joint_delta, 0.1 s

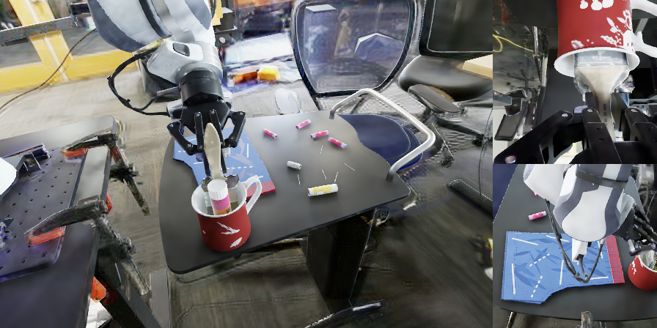R joints 23 30 -9 -137 -59 122 164, 387 -85 141, -10 -82 -56, 99 -12 0, 21. Camera 355 -441 414, 18 77 -61, 95 -30 -9

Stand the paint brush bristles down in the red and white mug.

R499495500498500500496480
